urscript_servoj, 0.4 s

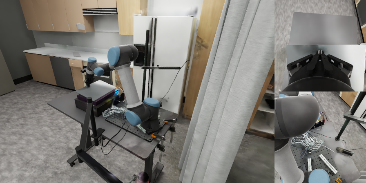R joints -170 -65 93 -138 -84 -17, 664 278 190, 31 16 -94, 46 -89 0, 1. Camera -732 590 785, 76 -48 -44, -54 -84 0
servoj([-2.9673, -1.1352, 1.6243, -2.4042, -1.4685, -0.2898])
rq_move(251)

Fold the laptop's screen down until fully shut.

servoj([-2.9657, -1.1232, 1.6313, -2.4167, -1.4687, -0.2887])
rq_move(254)
